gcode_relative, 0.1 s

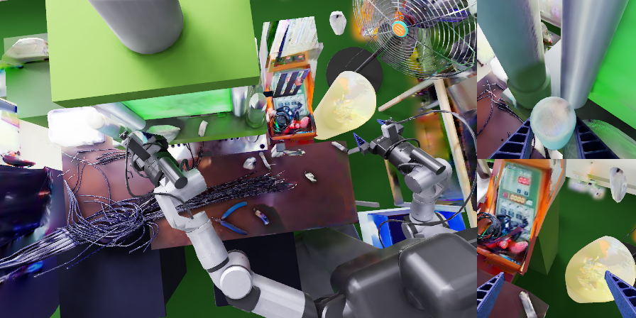R 435 -229 204, 79 10 -60, 13 -99 0, 103. L 676 532 393, 78 32 -53, 38 -93 0, 41. Camera 407 302 1316, 10 -4 -99, -39 -92 0

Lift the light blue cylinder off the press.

T2 G91 G1 X-2.5 Y0.4 Z7.7 A0.0 B0.0 C0.0 S0.0
